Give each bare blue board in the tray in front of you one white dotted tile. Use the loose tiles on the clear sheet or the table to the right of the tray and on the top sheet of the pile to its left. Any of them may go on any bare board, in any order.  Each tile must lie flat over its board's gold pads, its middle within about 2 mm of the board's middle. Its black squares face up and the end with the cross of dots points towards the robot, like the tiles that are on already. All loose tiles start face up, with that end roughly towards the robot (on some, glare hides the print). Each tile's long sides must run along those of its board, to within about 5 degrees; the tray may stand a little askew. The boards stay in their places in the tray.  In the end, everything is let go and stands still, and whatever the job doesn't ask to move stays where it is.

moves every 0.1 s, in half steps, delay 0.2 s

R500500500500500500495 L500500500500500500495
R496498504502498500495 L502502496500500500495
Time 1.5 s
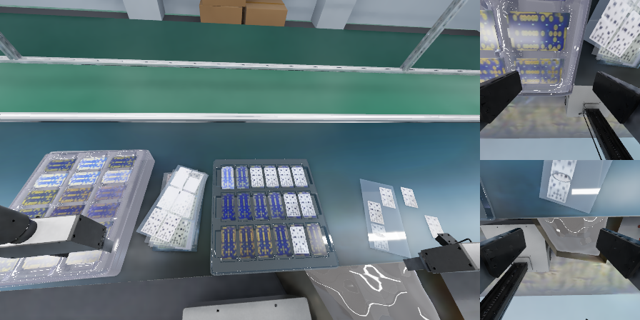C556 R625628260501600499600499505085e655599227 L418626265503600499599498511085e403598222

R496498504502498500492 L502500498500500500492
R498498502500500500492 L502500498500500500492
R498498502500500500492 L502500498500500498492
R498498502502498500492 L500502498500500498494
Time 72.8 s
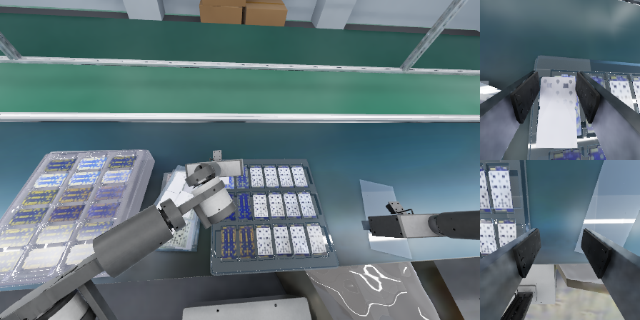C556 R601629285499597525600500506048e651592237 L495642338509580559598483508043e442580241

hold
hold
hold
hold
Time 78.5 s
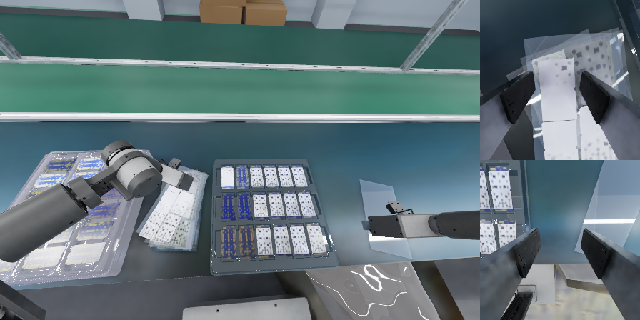C556 R601629285499597525600500506048e651592237 L454650326512594533593501463053e411573242

L504502500
L508502501
L506502500500500500495
L502502500500500500495e506514496
L500500500500500500492e504514494
L500500500500500500492
L498502500500500500492
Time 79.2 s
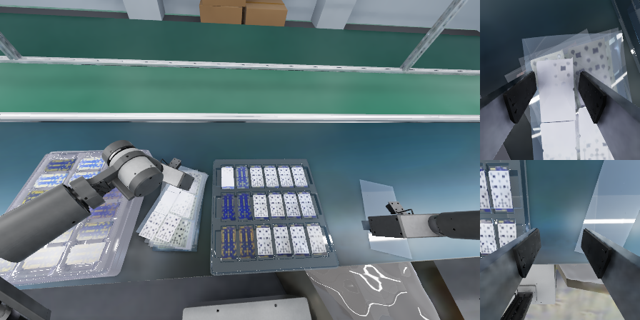C556 R601629285499597525600500506048e651592237 L455650326512594532593501463046e412574242

L500502500500500500492
L500500500500500500492
L500500500500500500495
L500500500500500500495
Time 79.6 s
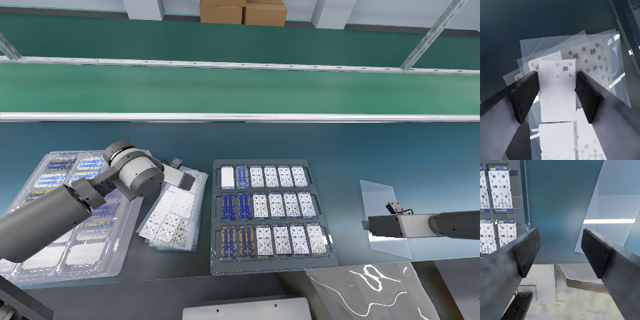C556 R601629285499597525600500506048e651592237 L455650326512594532593501462043e412574242

L500488500500500500506
L500476500
L500472500
L498472500e508516495
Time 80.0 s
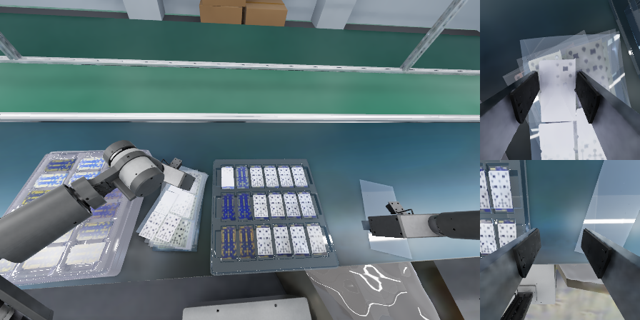C556 R601629285499597525600500506048e651592237 L455648325512594532593501462043e412575242

L498474500e512520495
L498486500
hold
hold
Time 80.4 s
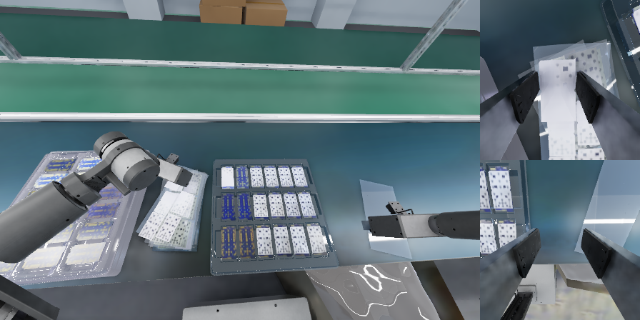C556 R601629285499597525600500506048e651592237 L454644326512594533593501463043e413575241

hold
L508502499500498500500e506502500
L531508492498494498500e520508501
L557512484496490498500e536514503
L580514476496484496500e550516502
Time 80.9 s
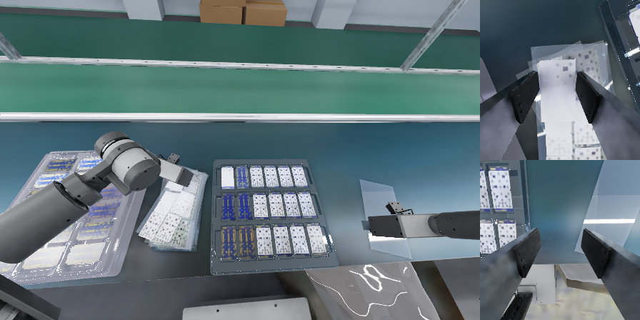C556 R601629285499597525600500506048e651592237 L457644325512594532594500465043e415576242

L600512469496482494500e558520500
L611508464496480494500e568520497
L623500461499478492500e573518495
L623494459501476490500e573516491
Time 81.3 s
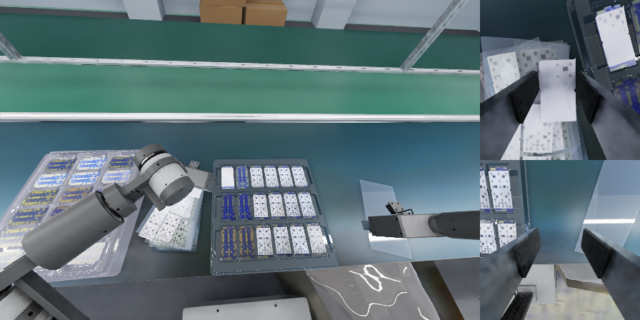C556 R601629285499597525600500506048e651592237 L478646319511594531598495479043e427580242

L613488460503478490500e567514489
L603484461503480488500e561510486
L589480466501482488500e553506488
L564482477501486492500e543502491
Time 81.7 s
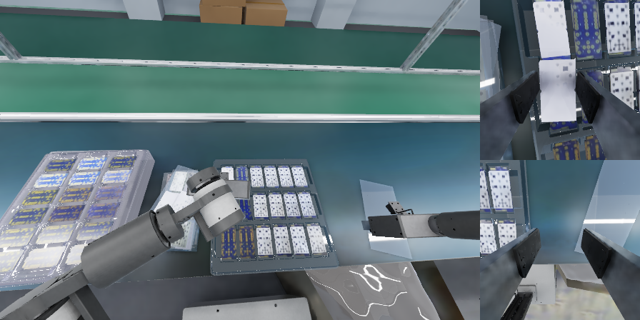C556 R601629285499597525600500506048e651592237 L504644309514593535599486499043e442583240

L539488487502492496500e527502494
L514496495e508502497
hold
hold
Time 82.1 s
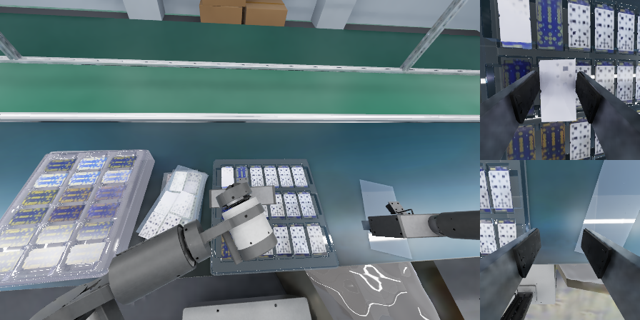C556 R601629285499597525600500506048e651592237 L513641306515592537598482503043e448583238

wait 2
L496514500e498506498
L494542502e495516492
L494548502e497516492
L496524500e498508496
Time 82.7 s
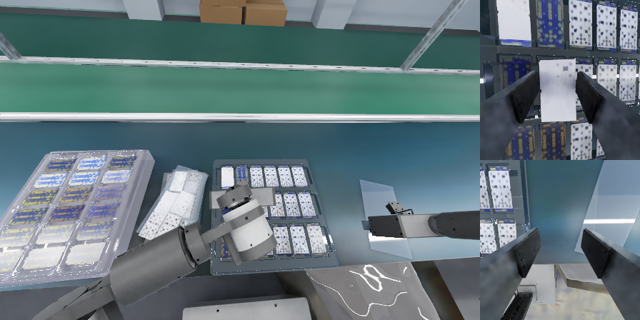C556 R601629285499597525600500506048e651592237 L512645307515592537598483503043e448584238

L498504500
hold
hold
hold
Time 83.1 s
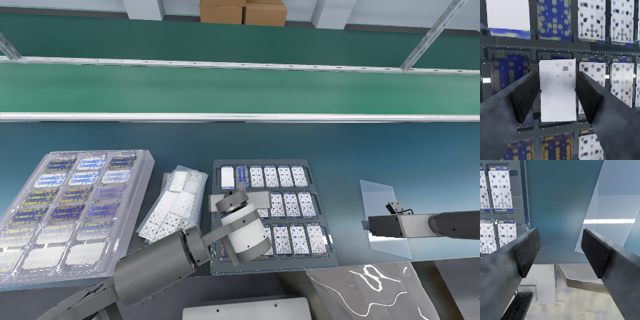C556 R601629285499597525600500506048e651592237 L511649307515592536598483503043e447586237

Le500500500
L498498500e498502500
Le498502500
Le498502500
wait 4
L498500500500500500514
hold
L500500500500500500495
L500500500500500500492
hold
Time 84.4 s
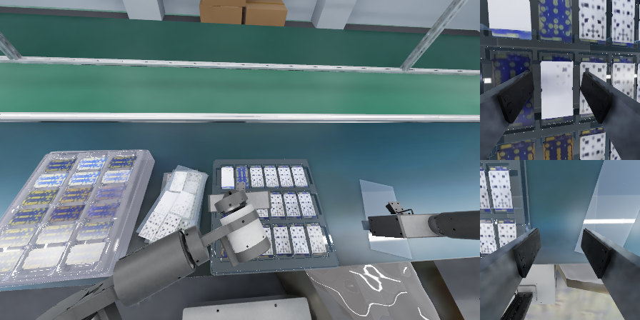C556 R601629285499597525600500506048e651592237 L511649307515592537599483503051e447586237

hold
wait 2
L500490500
L500480500
L500474500500500500506
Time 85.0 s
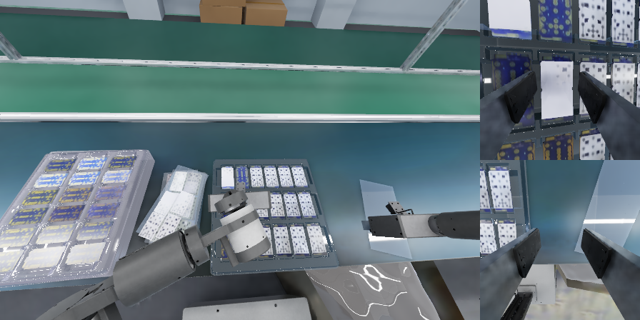C556 R601629285499597525600500506048e651592237 L511648306514592536599483503049e447586237

L500472500500500500506
L500474500e508500499
L500472500e508500499
L500476500
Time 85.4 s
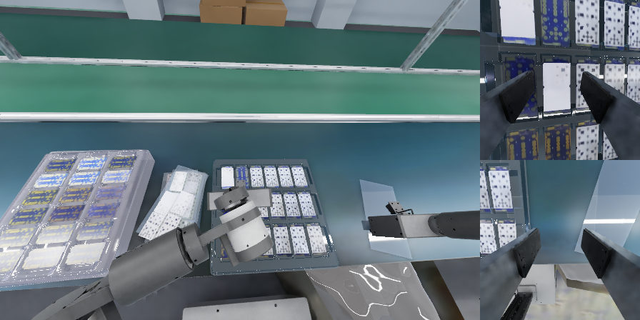C556 R601629285499597525600500506048e651592237 L509643307513592536599484504054e447585238

L500488500
hold
hold
hold
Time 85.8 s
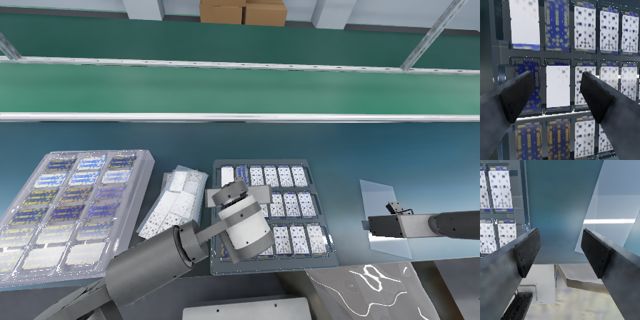C556 R601629285499597525600500506048e651592237 L509640307513592536599484504054e446585238

L496502506502500500500e494502500
L478508522508502499500e474512500
L453514539514504499500e446522496
L430518549520506499500e424528493
L412522552526510500500e403532487
L404518547528514502500e389530478
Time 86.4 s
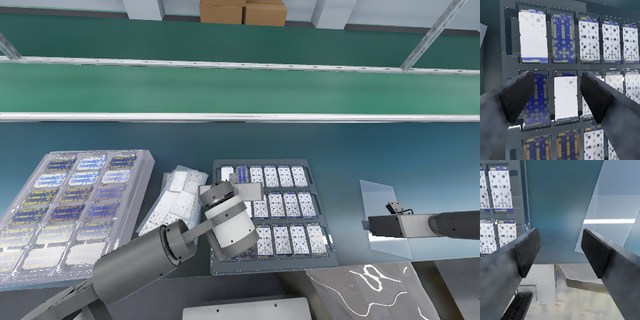C556 R601629285499597525600500506048e651592237 L502641314516588545598482499054e436588237

L395514537530518504500e382522471
L398506521530520506500e376514461
L404502503527524508500e379504455
L417496488525526508500e383494451
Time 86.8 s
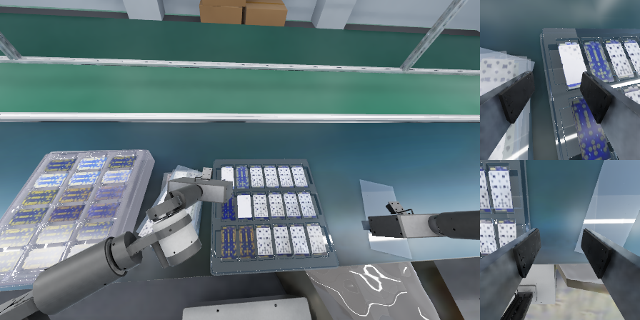C556 R601629285499597525600500506048e651592237 L481644322522576561597487482054e413592231

L430494473522526508500e395484450
L444492464518526507500e409478453
L459492463514522507500e429476461
L470494470510516505500e450480470
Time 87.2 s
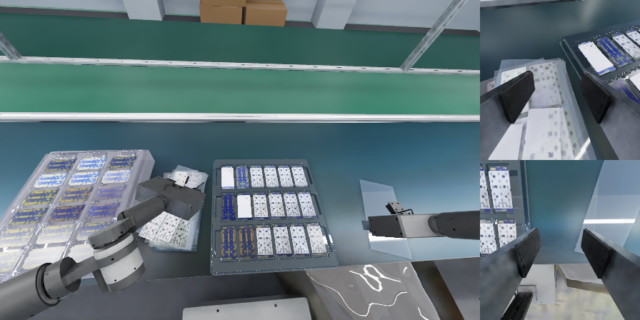C556 R601629285499597525600500506048e651592237 L467642317532566568592496460055e392591222

L483496481506508502500e471488482
L495500492e490496493
hold
hold
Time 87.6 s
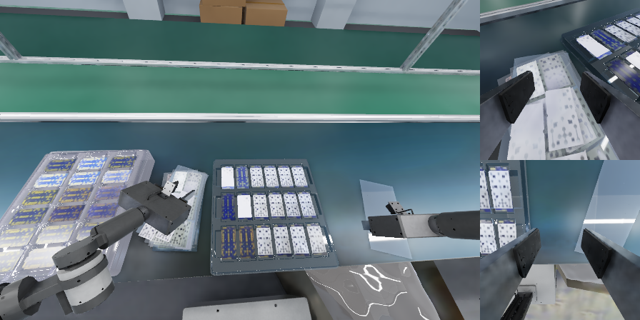C556 R601629285499597525600500506048e651592237 L462641313535564568589501454055e383588217

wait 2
L502516502e504504500
L504548502e512518495
L504554498e515524491
L502528496e506512494
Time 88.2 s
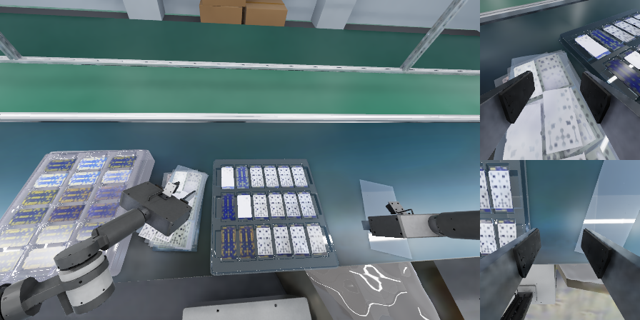C556 R601629285499597525600500506048e651592237 L463645313535564569589501453055e383588217

L500506498
hold
hold
hold
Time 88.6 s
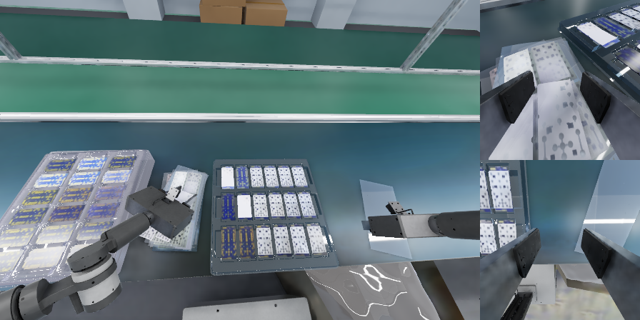C556 R601629285499597525600500506048e651592237 L464649313535564569588501453055e385591216

L502502500
L502504500
L502502500500500500495
L500502500500500500495e507516490
L500502500500500500492e507514490
L502502498500500500492
L500500500500500500492
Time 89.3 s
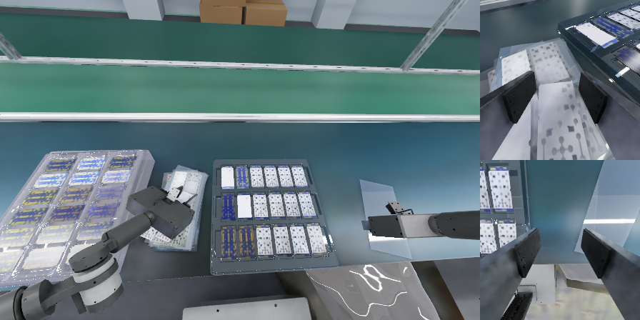C556 R601629285499597525600500506048e651592237 L464649312536563569588501453047e385592215

L500500500500500500492
L500500500500500500492
L500500500500500500495
L500500500500500500495
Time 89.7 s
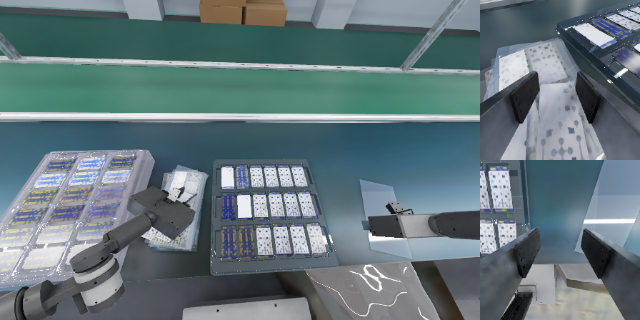C556 R601629285499597525600500506048e651592237 L465649312536563569588501453043e386593215

L500488500500500500506
L500476500
L500472500
L500472500e507516488
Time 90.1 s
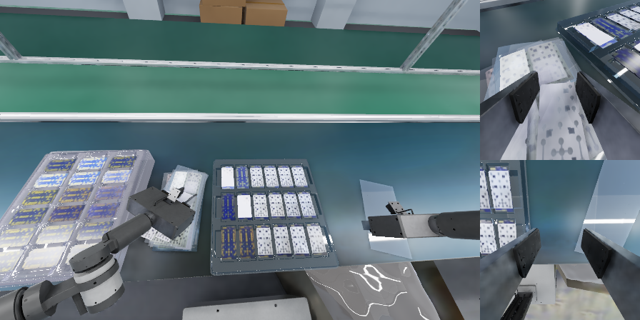C556 R601629285499597525600500506048e651592237 L465647312536564568588501453043e386593214

L500484500e511522487
hold
hold
hold
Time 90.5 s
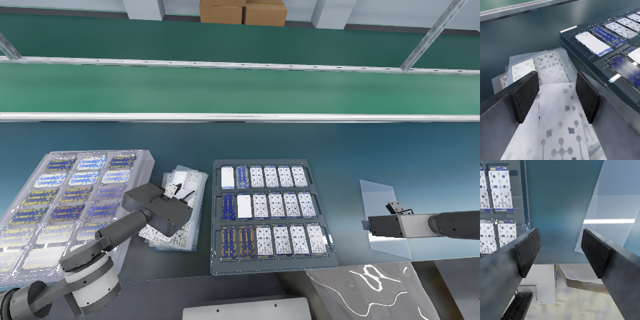C556 R601629285499597525600500506048e651592237 L463643313535563569588502453043e387594214

L505502512500496498500e512504507
L519506541500486496500e542516523
L539506569501474492500e577524542
L556502582503470488500e599524549
L567494577503472488500e607516548
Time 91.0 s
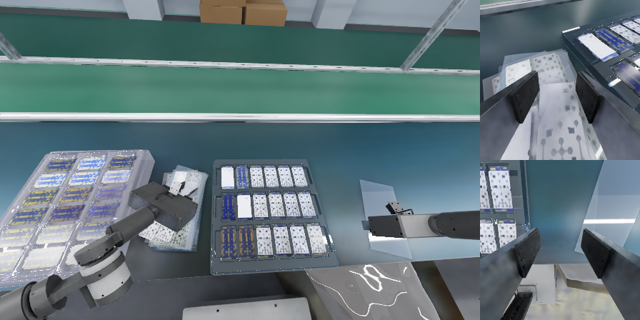C556 R601629285499597525600500506048e651592237 L469645322529562573594496466043e398597219

L568488559503476490500e597506539
L550484536505486492500e562500525
L521490514e524500508
L504498502
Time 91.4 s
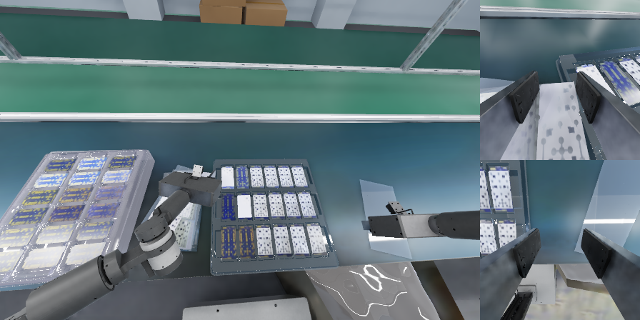C556 R601629285499597525600500506048e651592237 L482643333523559578597490479043e412599226

hold
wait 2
L506500504500498500500e510498505
L523502516500492498500e533500510
L544504527502488494500e565500515
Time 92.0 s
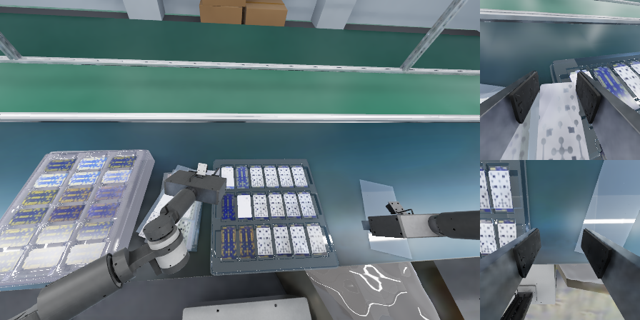C556 R601629285499597525600500506048e651592237 L482644334520559578598490482043e419599228

L566502531503486490500e585496514
L582500526503486490500e601490515
L589494518505488492500e601482511
L589492510505490492500e596478507
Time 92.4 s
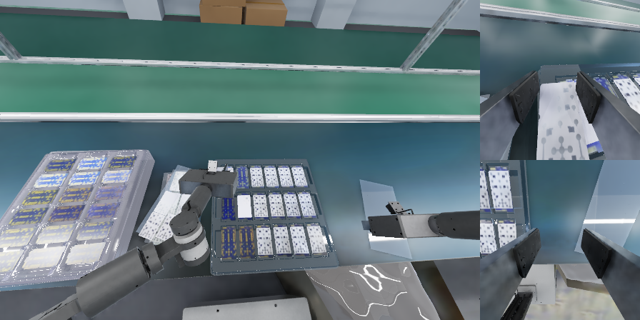C556 R601629285499597525600500506048e651592237 L493645339516557581599485491043e431598230

L576488503502494494500e578478504
L546490499e544484501
L518496499e516494501
L504498500
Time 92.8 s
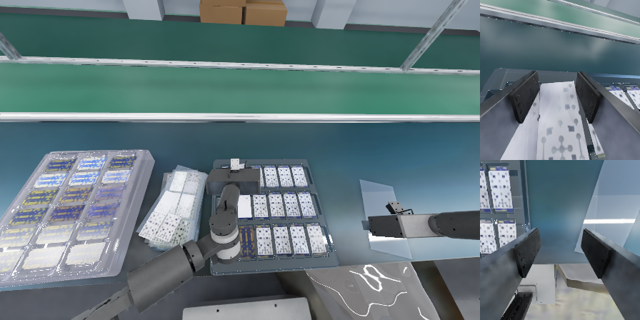C556 R601629285499597525600500506048e651592237 L509643340514554583598481496043e447594231

hold
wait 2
L500508500496498502500e508490505
L500522498486496505500e521472516
L500522498482498505500e523466518
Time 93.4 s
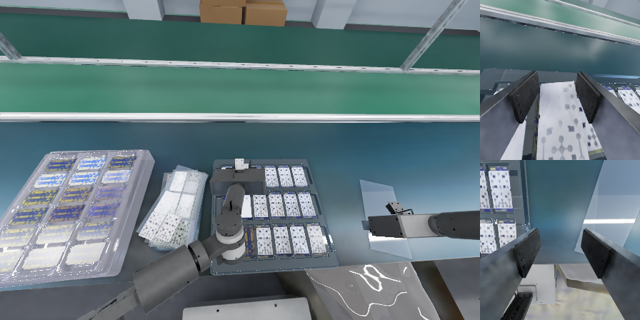C556 R601629285499597525600500506048e651592237 L509643341513555582598482496043e450592232

L500508500492500501500e509484509
hold
hold
hold
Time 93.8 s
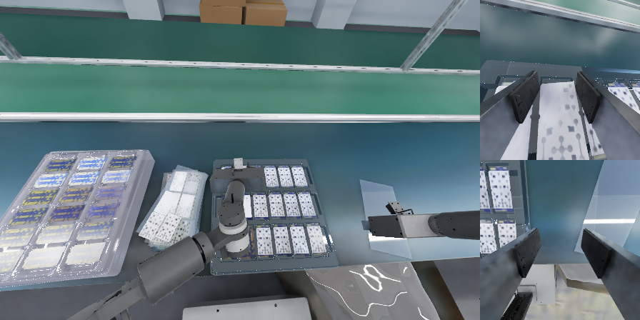C556 R601629285499597525600500506048e651592237 L508646341511562578599484499043e452589234

hold
L500502498e500500500
L498506498e498504498
L496506498e498504498
Le498502500
hold
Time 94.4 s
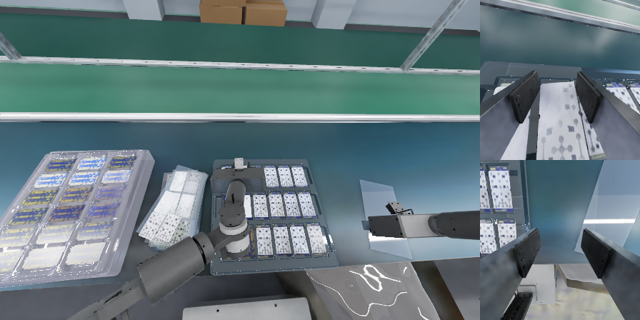C556 R601629285499597525600500506048e651592237 L509646340511561578599484499043e452589234

hold
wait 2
L500500500500500500514
hold
L502500500500500500495
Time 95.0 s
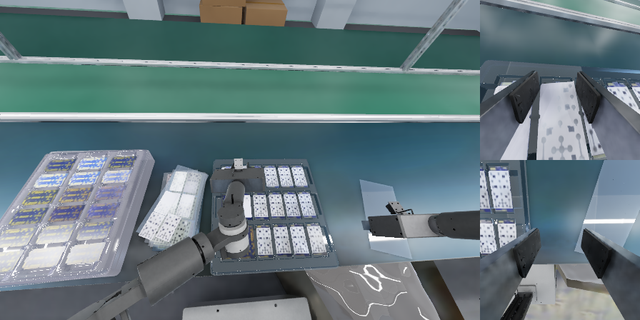C556 R601629285499597525600500506048e651592237 L509646340511561578599484499054e452589233

L500500500500500500492
hold
hold
hold
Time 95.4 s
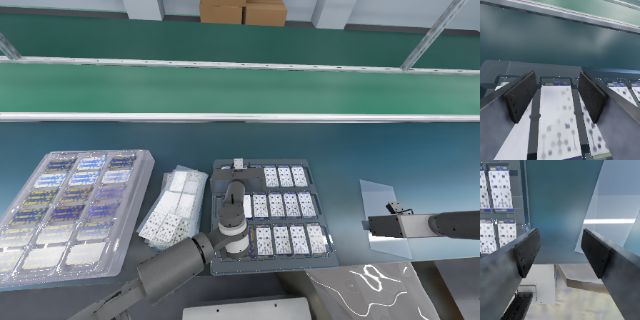C556 R601629285499597525600500506048e651592237 L509646340511561578599483499049e451589234

hold
L500490500
L500480500
L500476500
L500474500e504506494
L500484500e507508492
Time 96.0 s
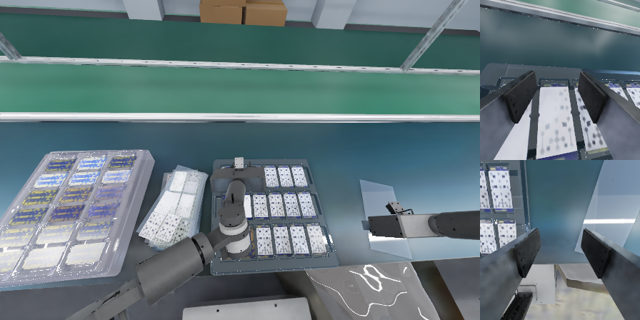C556 R601629285499597525600500506048e651592237 L509643340511561578599484499049e451590233

L496496502
hold
hold
hold
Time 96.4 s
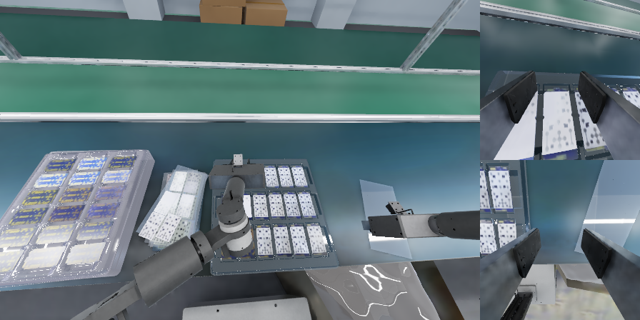C556 R601629285499597525600500506048e651592237 L508641341511561579599484499049e450590233

L490502501e496500502
L468506502496498504500e482502505
L440512504492496505500e465500510
L416514502487498507500e445502512
L394516494483500509500e427502513
L389516484479500511500e417498512
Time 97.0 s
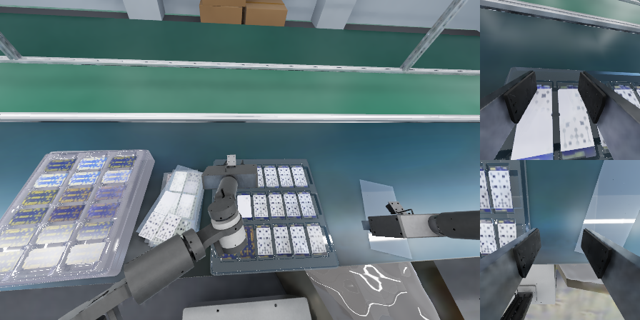C556 R601629285499597525600500506048e651592237 L497644340508566575599488500049e443591234

L382516473477504512500e409490509
L389510458475510510500e401486505
L394504446473514510500e398480501
L402500435473518508500e400474495
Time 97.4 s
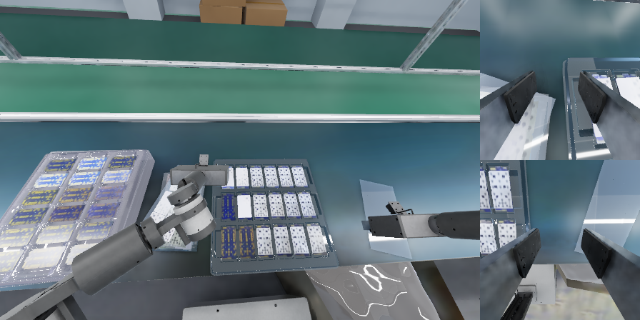C556 R601629285499597525600500506048e651592237 L473647335505578562600496498049e424589236

L415494424473522508500e405472489
L430492419473522508500e417470488
L440488421477522506500e427470485
L453486430482520505500e439474484
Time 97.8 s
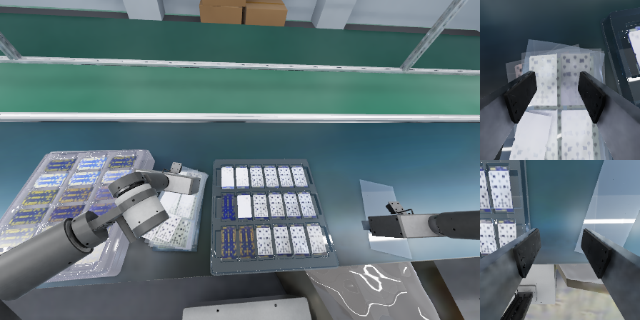C556 R601629285499597525600500506048e651592237 L454645317508590542598501480049e404583234

L468490446486516503500e457478487
L482494469492510501500e475486492
L493498489e490496497
hold
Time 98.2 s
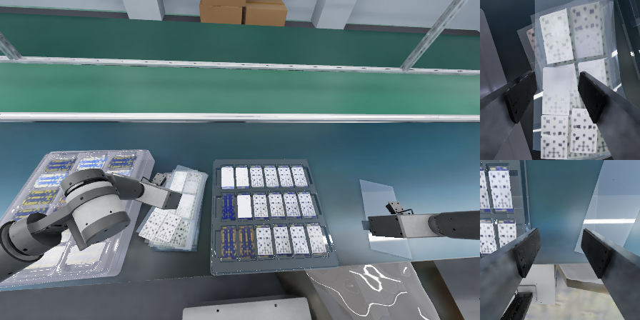C556 R601629285499597525600500506048e651592237 L448643307510594533595500470049e395579232

hold
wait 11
L498516500e498506496
L496544500e501514492
L498548500e501514492
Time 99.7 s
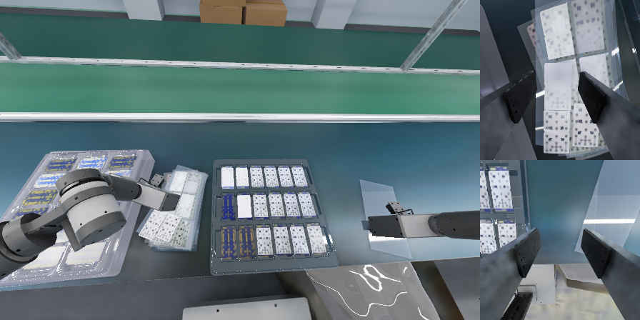C556 R601629285499597525600500506048e651592237 L448645307510594533595500469049e395580232

L498526498e500506496
L500504500
hold
hold
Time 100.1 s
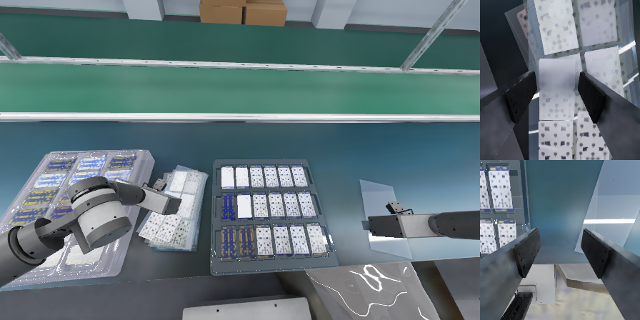C556 R601629285499597525600500506048e651592237 L448650307510594533595500469049e395581231

hold
L502502500
L502504500
L500502500500500500495e509520493
L498502500500500500495e509518493
L502502498500500500492
L502500500500500500492
L500502500500500500492
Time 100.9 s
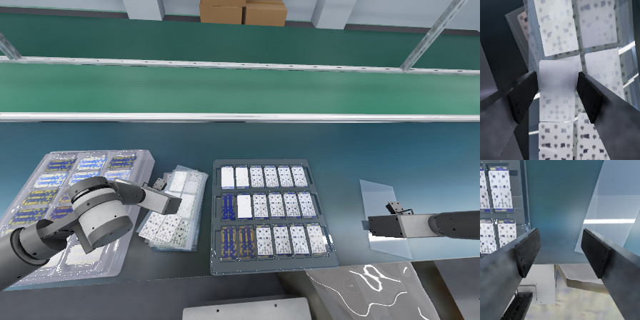C556 R601629285499597525600500506048e651592237 L448650307511594534595500469043e396583230

L498500500500500500495
L498500498500500500495
L500490498500500500506
L502478500
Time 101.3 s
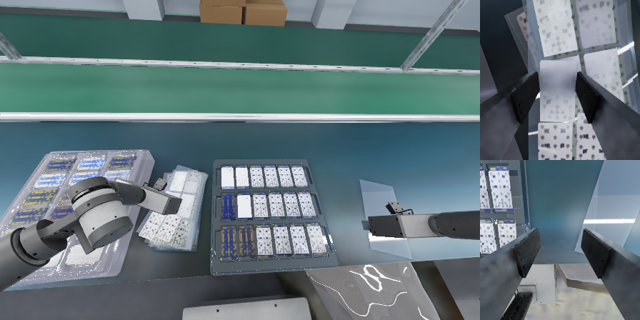C556 R601629285499597525600500506048e651592237 L448650307511594534595500469042e396583230

L500472500e512512499
L500472500e514518497
L498484500
L500496500
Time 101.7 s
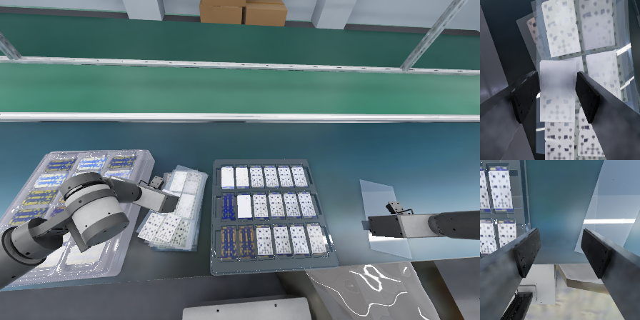C556 R601629285499597525600500506048e651592237 L446645307509594533595501470042e396584230

hold
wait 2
L514500501498496500500e514500507
L550502504496488496500e543506519
L590498506496480494500e572508529
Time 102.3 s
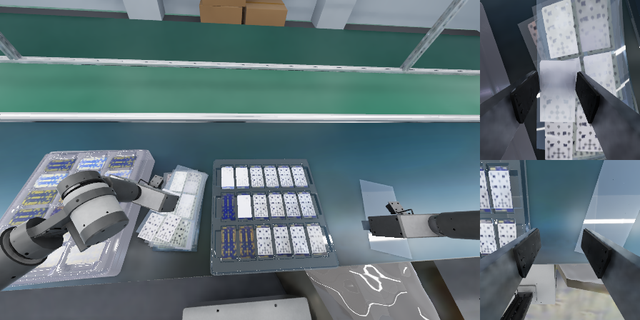C556 R601629285499597525600500506048e651592237 L448645307509594533596500471043e400585231

L610494506498478494500e590506533
L604488504498480496500e586502526
L568488501500488498500e559498516
L530494500e522498506
